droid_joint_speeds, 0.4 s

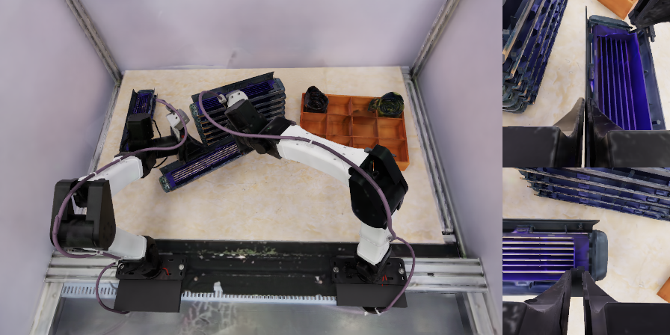R joints 51 104 85 -27 15 13, 332 45 162, 61 37 -70, 52 -86 0, 11. L joints -1 83 39 10 58 15, 327 161 135, 42 -86 -29, -83 -49 25, 4. Camera -184 -40 956, 48 6 -88, 3 -100 -6

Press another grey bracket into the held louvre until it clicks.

[0.00, 0.00, 0.00, 0.00, -0.01, 0.00, 0.94, 0.00, 0.00, 0.00, 0.00, 0.00, 0.00, 1.00]
